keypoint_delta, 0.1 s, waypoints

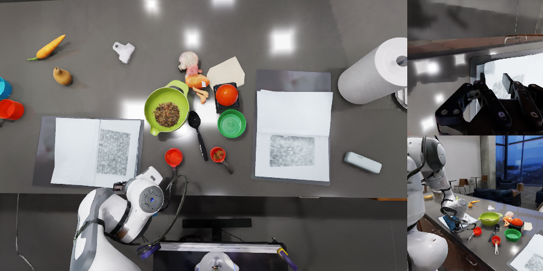R -363 831 -93, -55 83 2, -83 -56 2, 39. Camera 867, -6 99 13, 100 6 0

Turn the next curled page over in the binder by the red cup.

R493491502503502499496496499
